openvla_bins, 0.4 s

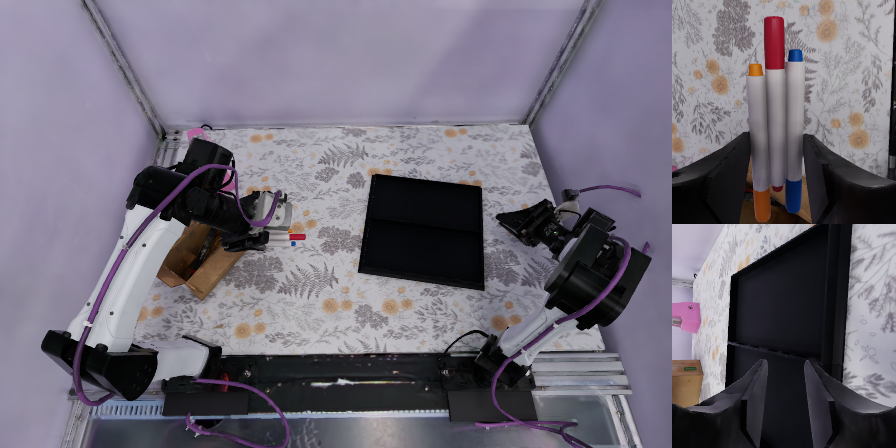R 420 -13 1008, -44 -55 71, 57 44 69, 30. L -140 22 778, 63 30 71, -4 93 -36, 37. Camera 958, -1 -51 -86

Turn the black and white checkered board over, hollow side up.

127 128 127 128 127 127 91 159 123 150 127 127 125 104
